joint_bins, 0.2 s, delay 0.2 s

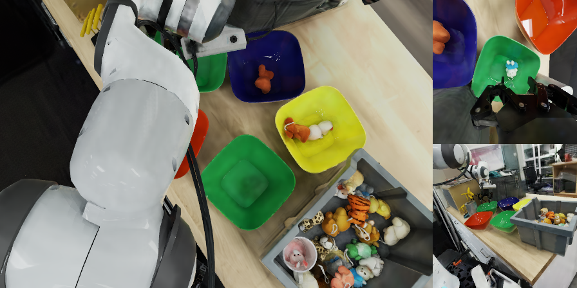R joints 5 48 16 -74 1 112 -38, 661 250 118, -21 15 -97, -78 56 26, 66. Camera 394 -31 863, 15 11 -98, 58 -82 0

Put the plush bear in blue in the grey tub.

129 133 128 123 127 138 128 209
